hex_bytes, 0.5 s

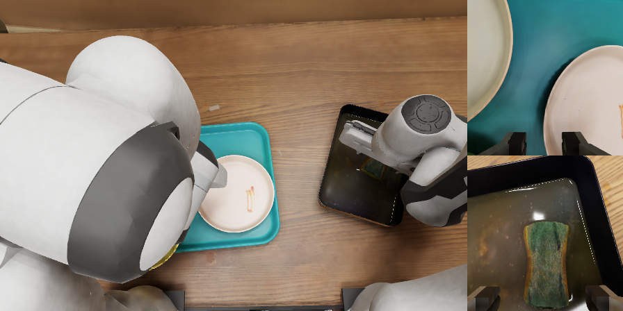R 303 843 308, 6 99 10, 86 0 -51, 70. L -123 849 249, 24 97 -1, 97 -24 -4, 28. Camera 905, -3 93 36, 100 3 0

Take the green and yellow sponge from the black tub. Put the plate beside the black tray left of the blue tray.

7FB8008008008008001327FD7FE7FE800800800A2A
